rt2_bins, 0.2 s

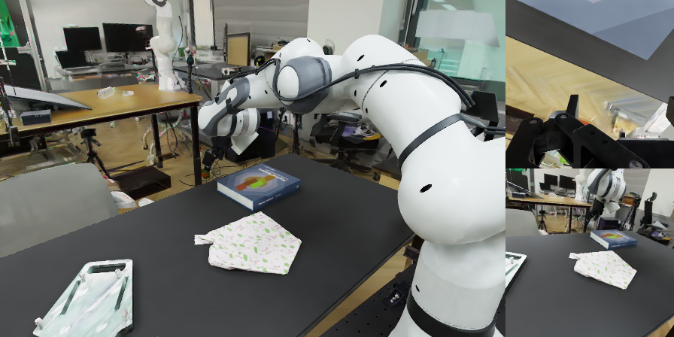R 858 -98 93, 41 5 -91, -44 89 -15, 86. Camera -120 472 580, 72 -56 -41, -61 -79 0

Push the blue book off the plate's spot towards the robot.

0 128 128 128 128 128 128 2
